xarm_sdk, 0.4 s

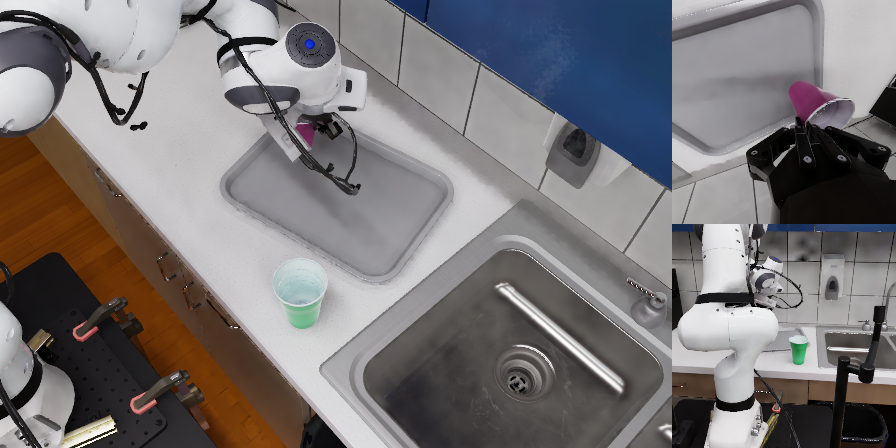R 678 54 146, 29 32 -90, 0 94 34, 7. Camera 104 -623 1063, 39 43 -81, 74 -68 0
arm.set_servo_cartesian([677.7, 54.5, 146.5, 159.4, 15.8, 173.9])
arm.set_gripper_position(71)

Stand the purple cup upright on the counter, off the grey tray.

arm.set_servo_cartesian([657.8, 126.8, 149.8, 160.5, 16.9, 173.4])
arm.set_gripper_position(76)
